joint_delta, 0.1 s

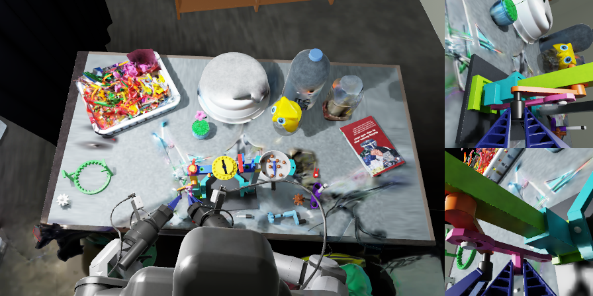R joints -30 -23 70 -93 36 36 36, 376 95 114, 74 52 -43, 9 -70 -71, 12. L joints 11 35 -27 -101 -13 -4 -10, 365 141 129, 83 -45 -32, 6 -50 87, 16. Camera 39 -12 1326, 40 0 -91, 5 -100 2

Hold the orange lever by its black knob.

R505504498513510491508488 L500500500500500500500491
